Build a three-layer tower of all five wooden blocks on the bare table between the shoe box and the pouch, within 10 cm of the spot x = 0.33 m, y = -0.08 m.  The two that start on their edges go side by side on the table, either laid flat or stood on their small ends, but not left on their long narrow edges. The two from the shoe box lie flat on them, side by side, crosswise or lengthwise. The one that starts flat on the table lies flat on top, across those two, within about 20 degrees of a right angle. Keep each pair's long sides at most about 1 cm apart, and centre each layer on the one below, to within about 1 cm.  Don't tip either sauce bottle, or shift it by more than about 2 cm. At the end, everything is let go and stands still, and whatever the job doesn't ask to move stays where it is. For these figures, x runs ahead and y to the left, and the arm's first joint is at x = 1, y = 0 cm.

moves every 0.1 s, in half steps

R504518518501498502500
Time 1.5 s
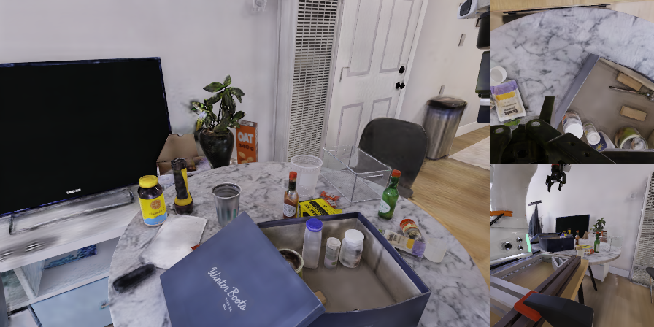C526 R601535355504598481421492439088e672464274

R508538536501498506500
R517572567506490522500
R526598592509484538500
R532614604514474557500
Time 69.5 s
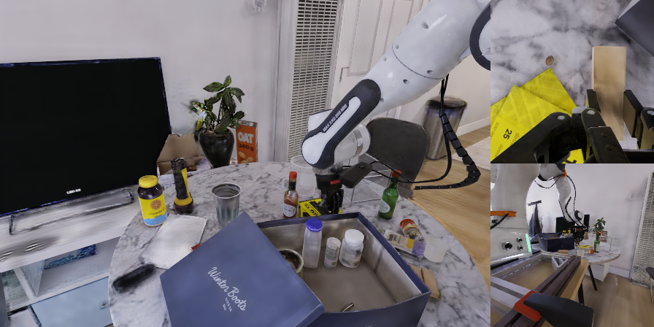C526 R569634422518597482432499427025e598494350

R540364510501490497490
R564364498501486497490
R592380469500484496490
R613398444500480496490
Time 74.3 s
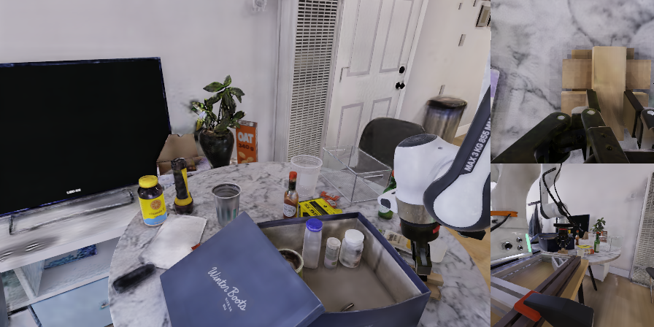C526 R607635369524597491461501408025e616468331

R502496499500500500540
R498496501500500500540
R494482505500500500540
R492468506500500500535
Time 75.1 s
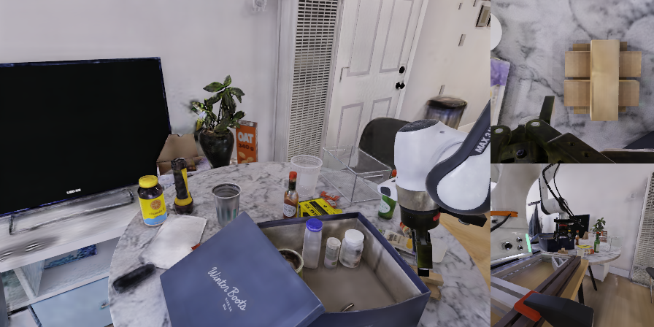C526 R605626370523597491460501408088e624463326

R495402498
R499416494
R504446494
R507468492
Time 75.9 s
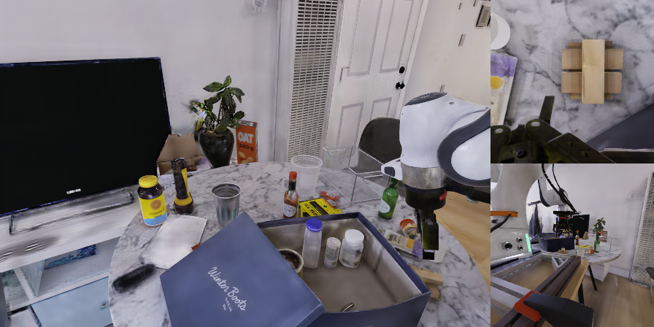C526 R604614369523597490460500408088e636458318

R504494503
R500494504
R498494505
R498496505
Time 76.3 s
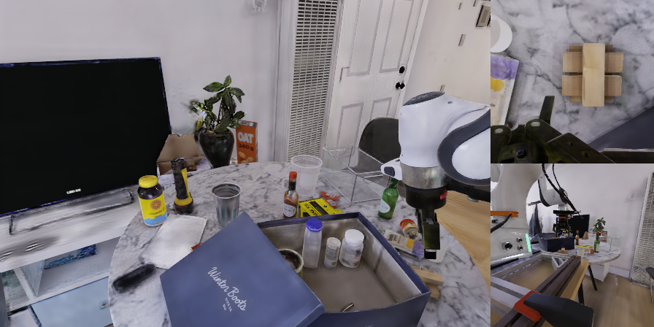C526 R605613369524597490461500408088e636458318

R500498504
hold
hold
hold
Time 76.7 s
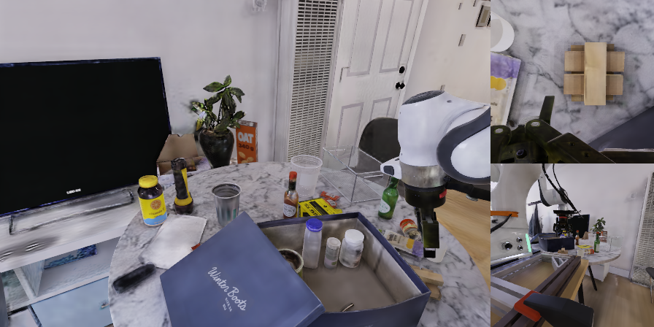C526 R605613370524597490461501408088e636458318

hold
hold
hold
hold
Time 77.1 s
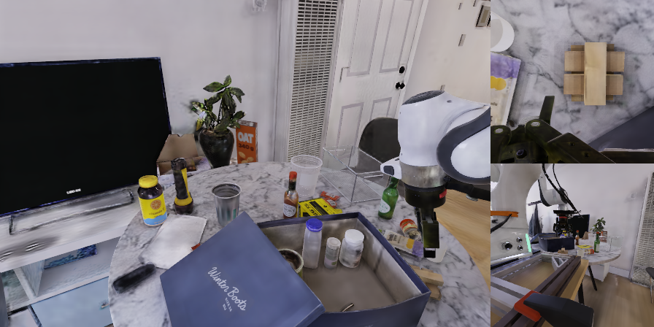C526 R605613370524597490461501408088e636458318

hold
hold
hold
hold
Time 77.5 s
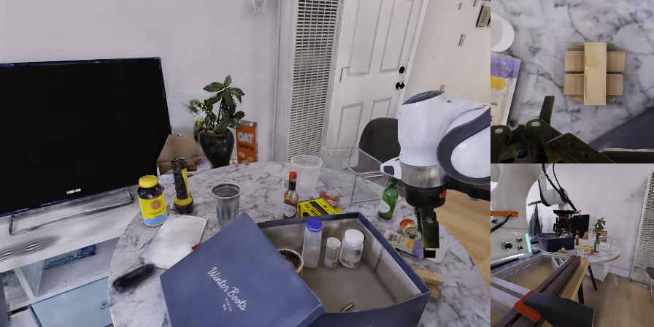C526 R605613370524597490461501408088e636458318

done
